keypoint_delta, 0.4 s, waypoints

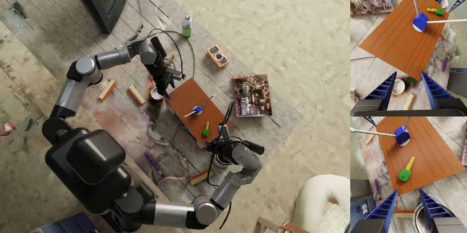R 168 1276 170, -41 80 43, 91 32 27, 61. L -26 1274 417, 41 81 -42, -34 -29 -89, 70. Camera 1451, -1 97 22, 100 1 0

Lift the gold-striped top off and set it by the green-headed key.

R494504507496498497504502499 L504504492498499496502501504
